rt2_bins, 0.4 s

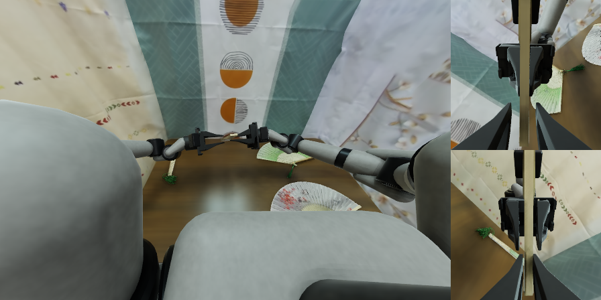R 436 26 214, -14 99 -1, 69 10 71, 9. L 432 73 213, 14 -99 1, -69 -11 -71, 23. Base. Camera 63 58 533, 70 0 -72, -1 -100 0

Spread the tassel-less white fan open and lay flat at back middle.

0 128 128 128 128 129 128 255 127 129 128 128 129 128 255 128 128 128
